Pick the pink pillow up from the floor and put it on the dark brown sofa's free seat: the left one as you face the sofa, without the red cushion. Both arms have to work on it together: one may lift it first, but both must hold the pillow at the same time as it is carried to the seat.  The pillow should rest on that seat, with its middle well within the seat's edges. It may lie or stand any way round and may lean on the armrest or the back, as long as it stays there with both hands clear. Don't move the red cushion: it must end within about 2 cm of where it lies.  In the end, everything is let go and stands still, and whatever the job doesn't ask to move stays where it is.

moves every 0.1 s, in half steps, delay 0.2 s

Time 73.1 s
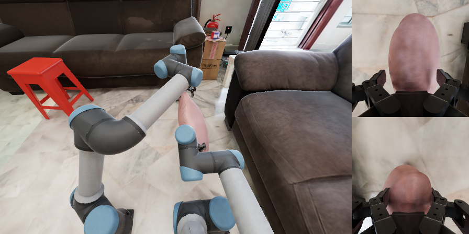C547 R523671338523594525404526493062 L512638415517599497598484506085

L498498493521490495500
L498498493518492496500
L498498495514494496460
L498496495509496499460
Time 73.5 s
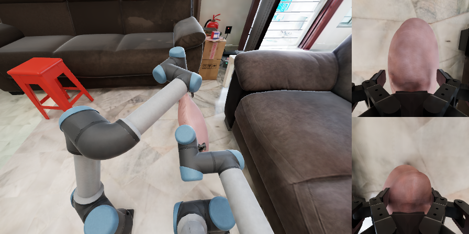C547 R523671338523594525404526493062 L512638414518598506598482509085

L497496497504498499460
L497496497
L498496499503500499460
L498496499500500500460
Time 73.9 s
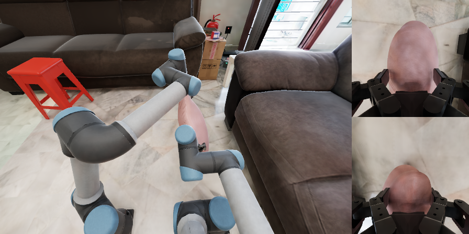C547 R523671338523594525404526493062 L512638414518598508598481509061

L498498499500500500460
L498498499500500500460
L498498499500500500460
hold
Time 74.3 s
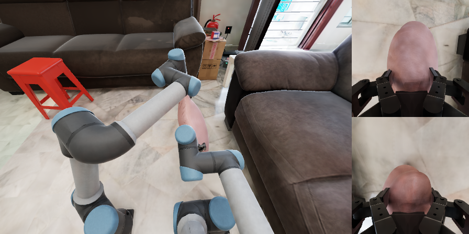C547 R523671338523594524404526493062 L512638414519598509598481509057

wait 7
R502486494499502497490 L499486496
R503472491 L500472494501500496490
R506460489499500496490 L499462491
R507452487 L500456489
R507446487500500494490 L500450489502500494490
R507444486 L500448489502500494490
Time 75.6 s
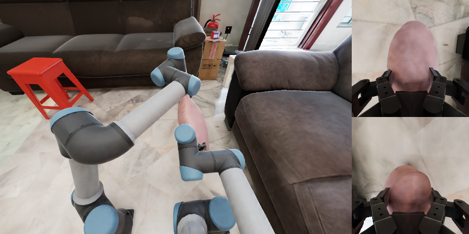C547 R523668337524594524404527493062 L511635413519598509597480509057

R506454489 L501458492
R505466493 L502470494
R504478495 L501482498
R503488497 L502490501
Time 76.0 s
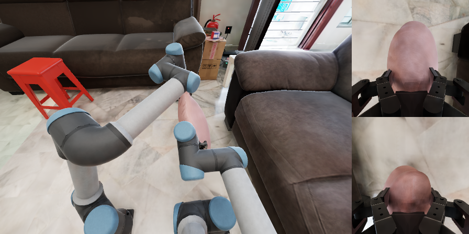C547 R524662335526594524404528493062 L511629411521597509597478509057

R503492499 L502494501
R503494499 L502496501
R502494501 L501496503
R502494501
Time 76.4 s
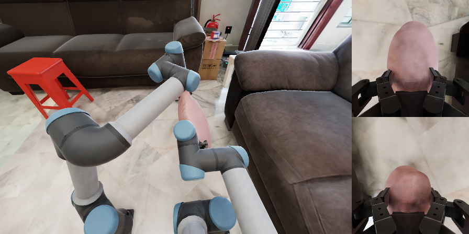C547 R524661335526594524404529493061 L511628411522597509597478509057

R507462492499500496490 L503468492501498496490
R510428484499500491490 L502438482503494492490
R515400476500500489490 L503412473502494488490
R518380473498500487490 L504394470503494486490
R521368469499500485490 L508384467503496484490
R521362469499500485490 L508378467503498484490
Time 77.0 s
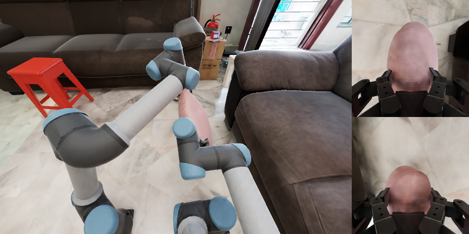C547 R525653333530593523405532493061 L511621409524596511596475511056

R524358468500500483490 L512376466502498484490
R526356469500500483490 L512374466502498482490
R528356470502500482490 L516376466502498482490
R528358470500500481490 L518378466502500482490
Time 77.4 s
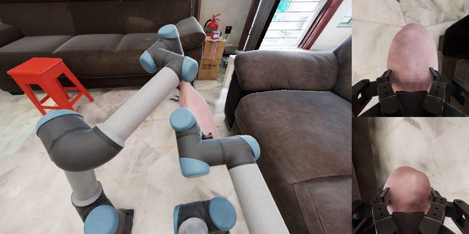C547 R528637330536591522408538493061 L512606406530594513594468511056

R530360470500500481490 L520380467502500482490
R532362471500500481490 L522382468503500480490
R535362472501502479490 L526382469503500480490
R538360471501502479490 L530382468502502477490
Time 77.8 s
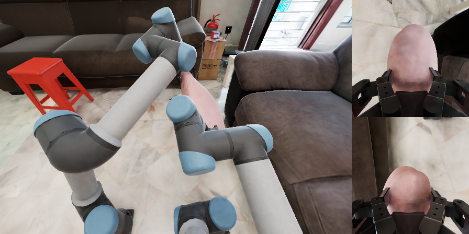C547 R531621326543588522411545493061 L513591402537592514591461511056

R542360472502502477490 L535384468502502475490
R546362472501504475490 L540386470502502475490
R550364473501504475490 L546392472501504473490
R554366474501504473490 L552394474501504473490
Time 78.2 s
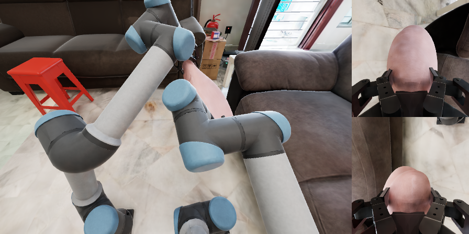C547 R536604322551583521415553494061 L516576399546587516587452511056

R560370475500506470490 L560400475502506471490
R564372476501506468490 L566404475503506469490
R574378477502508465490 L578412477501508466490
R580382478501510462490 L588418478503508463490
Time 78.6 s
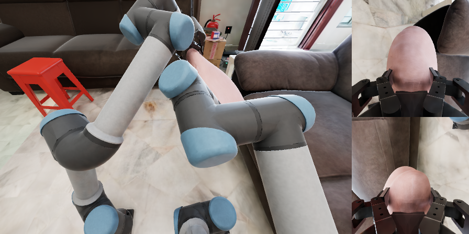C547 R543589319561577520422563495061 L521563396556581517581442509056

R565412485502508471490 L574440484500508470490
R546440489501506479490 L555462488499506478490
R527464495500502487490 L537482492498504489490
R513480498500502494490 L525496494498504493490
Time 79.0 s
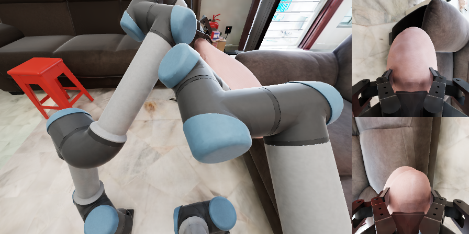C547 R552576316572567518432573498061 L529553394567572516573431506056

R506490500 L518502496
R502494501 L517504495
R501496503 L514506496
R501498503 L512506496
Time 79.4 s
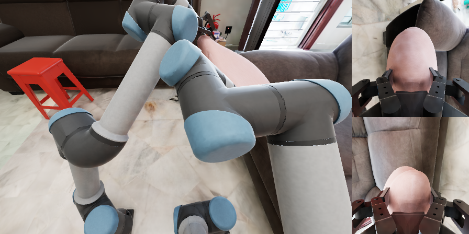C547 R553574316573566517433574498061 L530552394569571516571430505056

R501498503 L512506496
L512506496
R510492501501500496490 L521502495499502496490
R520484498503502492490 L532498494499504491490
R530478498502502488490 L543494492500504487490
R537474496503504484490 L548490491499506485490
R540472495502504482490 L552490491500506483490
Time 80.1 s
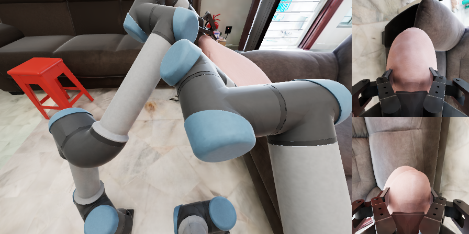C547 R555573316574565517435576499061 L532552394570569516570428505056

R543472494502504482490 L553488489500506483490
R538474494502504484490 L550492490499506485490
R540480495502504484490 L554498492499506485490
R540484495502506484490 L556502492500508483490
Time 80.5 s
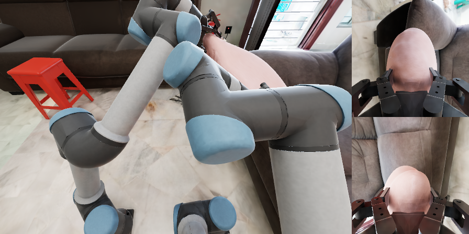C547 R559570315579559516440580500060 L537550393575564516565424503056

R542488496502506484490 L560506492498508482490
R544490496502506482490 L562510492498508482490
R544490496502506482490 L562510492498508482490
R546490497502506482490 L564512493498508482490
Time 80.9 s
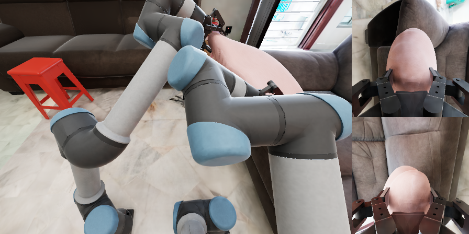C547 R564568314583553515446584502060 L542549393579559515559420501055

R539492497502506484490 L558512493500508483490
R539496497502506484490 L558516493499508485490
R539500497501506485490 L558520493499508485490
R539502497501506485490 L560522494499508485490
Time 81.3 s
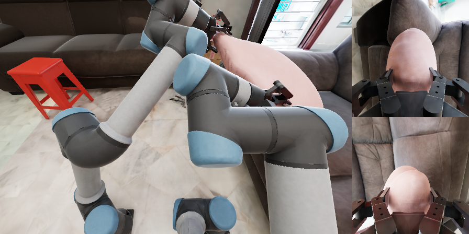C547 R569567314587547513452588503060 L548549393584553513553415500055

R539504497501506485490 L561524494497508484490
R539504497502506484490 L562526492497508484490
R539506499502506484490 L562526492497508484490
R540506500502506484490 L562526492499508485490
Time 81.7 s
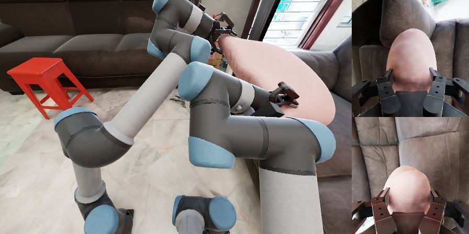C547 R574567313590541511458591505060 L553550393587547512548412498055

R532506499502504488490 L551522493498508489490
R530508500501504490490 L551524493498508489490
R530510500501504490490 L551528493498508489490
R532512499502506488490 L554530492498508489490
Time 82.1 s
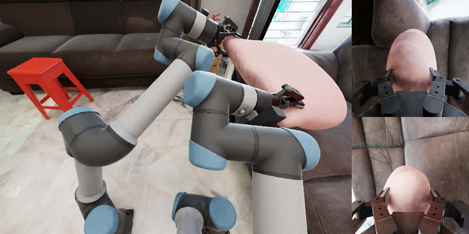C547 R578568313593536509464593506060 L558552393590542510542409497055

R534514499502506488490 L556532492498508487490
R534514499500506487490 L558532493498508487490
R534514499500506487490 L558534491498510487490
R534514499500506487490 L558534491498510487490
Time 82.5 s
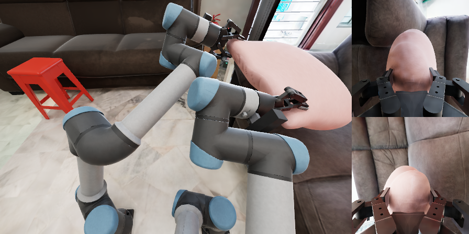C547 R582569313595531507468595507060 L563554394592537509538407496055

R530512500502504488490 L552530491498508489490
R530514500501504490490 L550532490497508490490
R530516500501504490490 L550534490497508490490
R530518500501504490490 L552536491497508490490
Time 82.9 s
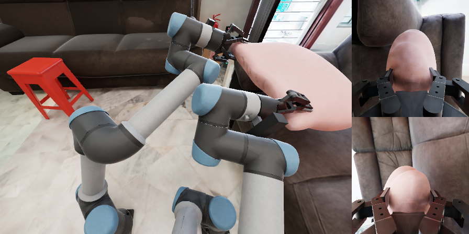C547 R586571313596526505474596508060 L568556394594532507532406495055

R531518503502504488490 L554538492498508489490
R531520503500504487490 L556538492498508489490
R533520503500504487490 L555540494498508489490
R533520503500504487490 L555540494498508489490
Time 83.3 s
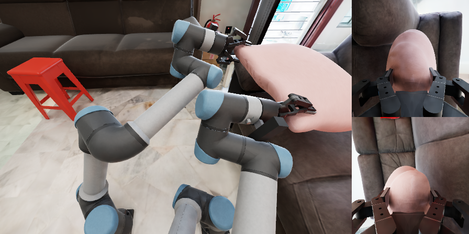C547 R590573312598521502478597508060 L573559394596528505528404495055

R527516503501502492490 L547536493497508490490
R526518505501502492490 L545536493497508490490
R526518505501504492490 L545536493497508490490
R526520505501504490490 L548538491497508490490
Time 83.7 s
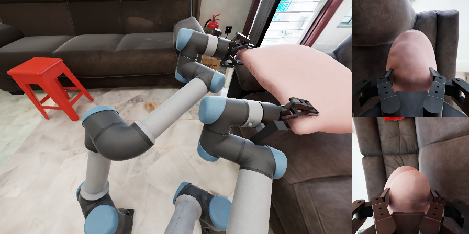C547 R593575312599517501483598509060 L577562394597523504523403494055

R528522504500504489490 L549540492497508490490
R530522504500504489490 L552540491497508490490
R530522504500504489490 L554540492497508490490
R532522505500504489490 L554540492497508490490
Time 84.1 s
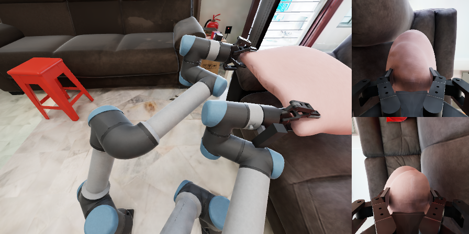C547 R597577312599513498488599509060 L581565394598519502519402494055

R526518505501502492490 L546534491499506491490
R526520505501502492490 L546534491499506491490
R526520505501502492490 L544536490499506491490
R526522505500502489490 L548538490499508491490
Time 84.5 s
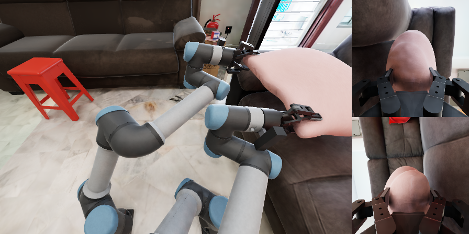C547 R600579312600509496492599509059 L586568394599515500515401495055

R528522504500502489490 L548540490499508491490
R530524504500502489490 L550540490497508490490
R530524504500502489490 L550540490497508490490
R530524504500502489490 L553542489497508490490
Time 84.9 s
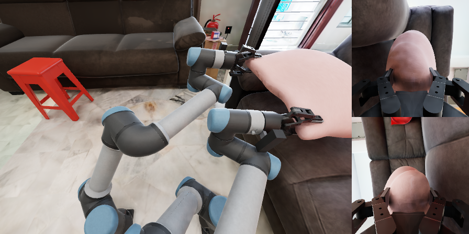C547 R604582312600504494497600509059 L591572395599510499510401494055

R526520505499502491490 L546538489499508491490
R526522505499502491490 L546538489499508491490
R526522505499502491490 L546538489499508491490
R528524506499504491490 L546540489499508491490
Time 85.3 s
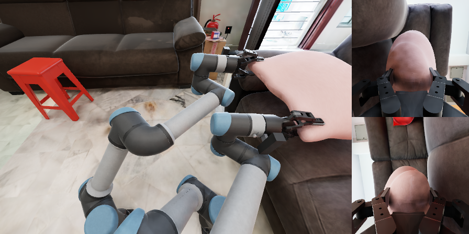C547 R607585312600500492501600508059 L595575395600506497506400495055

R528524504500504489490 L549540488497508490490
R530524504500504489490 L549542488497508490490
R528524504500502489490 L549542488497508490490
R528524506499502491490 L547540487499508491490
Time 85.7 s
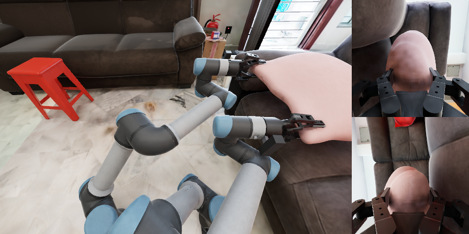C547 R610587312599496490504600508059 L599578395600503496503400495055

R524520504501502492490 L543536488498506493490
R521518505500502494490 L541534487498506493490
R520518505500500494490 L538532488498506493490
R520516505500500494490 L536532487498506493490
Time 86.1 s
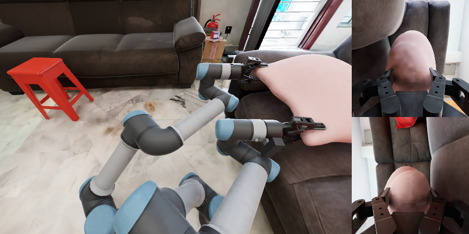C547 R613590312599493488508599508059 L603582395600499494499400495055

R518516504498500493490 L534532487498506495490
R517514506498500493490 L533530486498506495490
R515514505 L531528485499506496490
R513512505 L528526487499506496490
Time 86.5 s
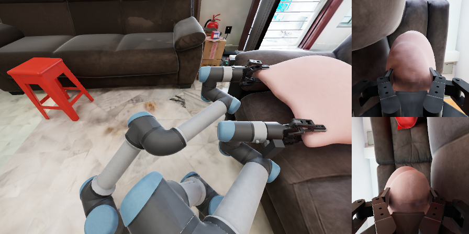C547 R615592312599490487511599507059 L606584395600496493496400496055

R513510505499500496490 L528524487499506496490
R511510506 L526524486499506497490
R511508506 L524522485
R509508505 L522522487
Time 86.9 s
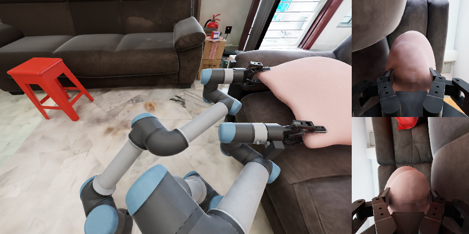C547 R617593312598488486513599507059 L608586395600494493494400496055

R509508505499500497490 L522520487499504497490
R507506505 L520520486
R507506505 L520518486
R507506505 L520518486
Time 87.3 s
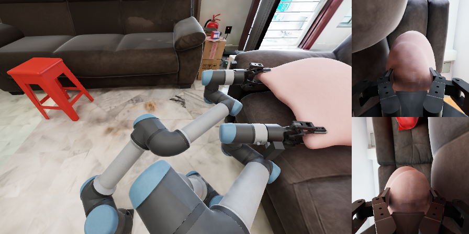C547 R618594312598487486514599507059 L610587395599493492493400496055

R507504505499498497490 L518518485
R506504506 L518516485501504498490
R506504506 L517516487
R506504506 L517516487
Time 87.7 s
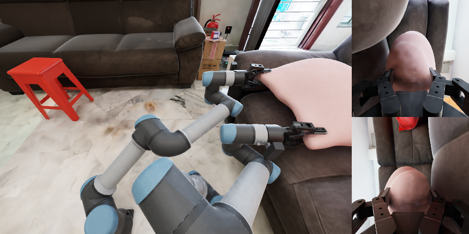C547 R618595311598487485514599507059 L610588395599493492492400496055

R504504506499498497490 L517516487499506497490
R504504506 L518518485
R504504506 L518518485
R504504506 L518518485
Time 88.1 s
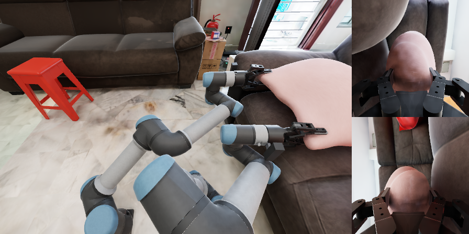C547 R619595311598486485515599507059 L611588395599492492491400496055

R506504506501500498490 L518516485
R504504506 L515514486
R504502506 L514514486
R502502505 L514512486
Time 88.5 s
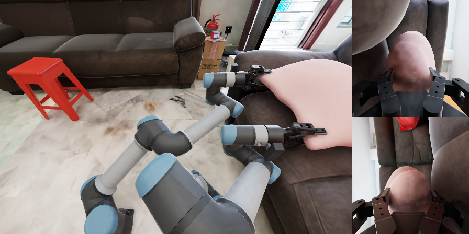C547 R619596311598485485516599506059 L612589395599491491491400497055

R501500504 L512512485
R500498506 L512510485
R500498506 L511510487
R500498506 L511510487
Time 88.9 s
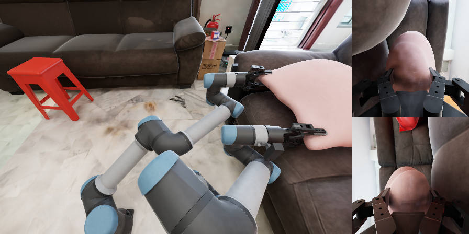C547 R620596311598485484516598507059 L612589395599491491491400497054

R500498506 L511510487
R500498506500496500526 L509510486500504500531
R500498506500496500526 L509510486500504500531
R500498506500496500526 L509510486500504500531
R500498506498498499526 L509510486500504500531
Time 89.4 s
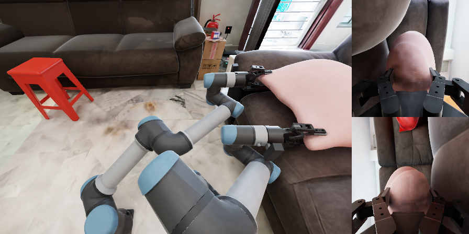C547 R620596311598485484516599507059 L612589395599491491491400497054

R501498504498498499520 L509510486500504500529
R501498503501498498506 L508512490500502500514
L506512494
L505510498
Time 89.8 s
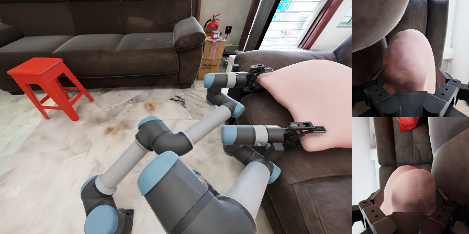C547 R620596312598485485516599506084 L613589394599491490490401496085

L504510501
L501506503
L501504504
L499502504
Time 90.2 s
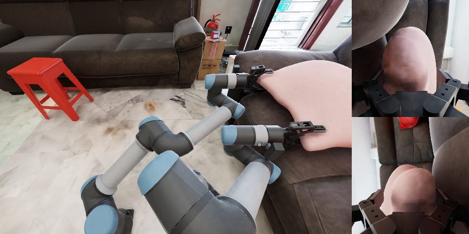C547 R620596312598484486517598507084 L614590393599491489490401496085

hold
R491506497499500502500 L488504504
R481510493 L477510505
R473514493499498504500 L466512505
